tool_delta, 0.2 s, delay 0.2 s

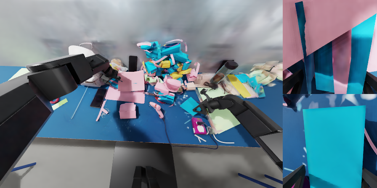R 379 563 217, -45 89 11, 78 33 53, 72. L -228 571 457, 9 99 11, -48 14 -87, 78. Base. Camera 602, 0 87 50, 100 0 0

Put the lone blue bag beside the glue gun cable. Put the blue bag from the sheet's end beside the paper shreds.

R500500501500500500493 L502500501500500500491 B500500500
